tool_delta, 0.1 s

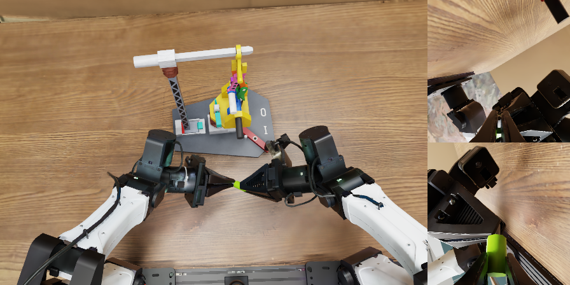R 43 774 163, -90 43 -4, 43 89 -17, 15. L 5 787 176, 91 41 2, 20 -50 84, 5. Camera 900, -3 94 33, 100 4 0

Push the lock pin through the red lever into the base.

R500500500500500500485 L500500500500500500513
